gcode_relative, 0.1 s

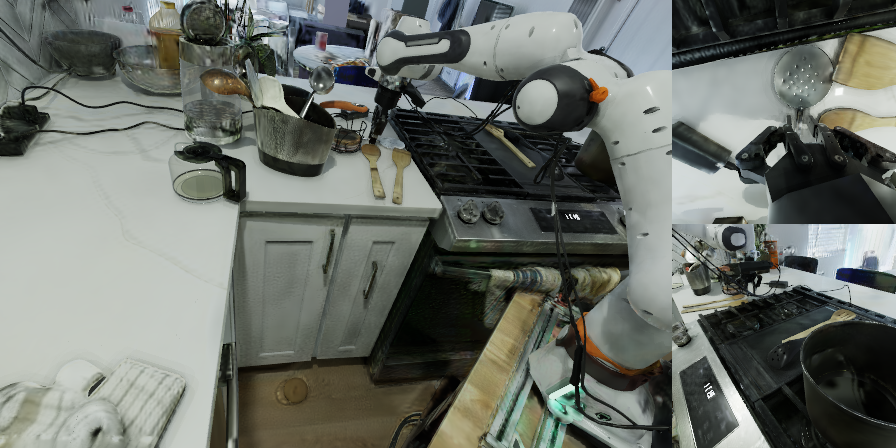R 736 -253 13, 8 8 -99, -63 77 1, 30. Camera 225 620 447, 43 -65 -63, -74 -65 16

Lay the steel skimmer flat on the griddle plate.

G91 G1 X0.0 Y0.0 Z0.0 A-0.1 B-0.1 C0.0 S0.0
